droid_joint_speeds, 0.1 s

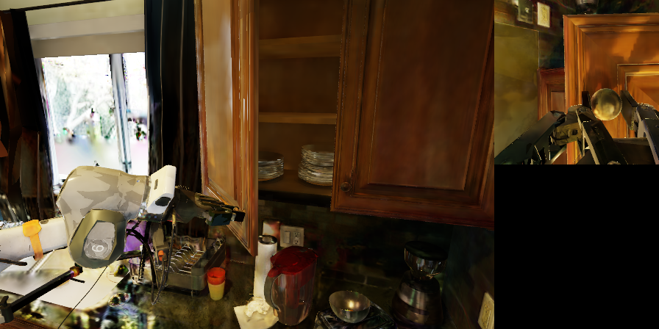R joints -15 -57 28 -139 16 158 6, 459 156 599, 95 1 -32, -1 100 0, 31. Camera 237 -407 856, 39 89 -23, 91 -41 0

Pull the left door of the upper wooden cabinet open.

[-0.05, -0.10, 0.04, -0.01, 0.00, -0.07, 0.08, 1.00]
